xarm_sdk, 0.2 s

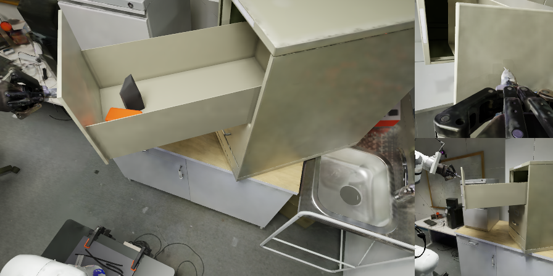R 390 24 683, 75 -51 -42, -35 23 -91, 0. Camera 149 -455 1115, 52 21 -83, 40 -92 2
arm.set_servo_cartesian([390.3, 23.7, 683.2, -114.7, -0.1, -123.9])
arm.set_gripper_position(2)

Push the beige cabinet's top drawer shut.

arm.set_servo_cartesian([427.1, -16.2, 681.2, -114.6, -0.4, -124.0])
arm.set_gripper_position(1)
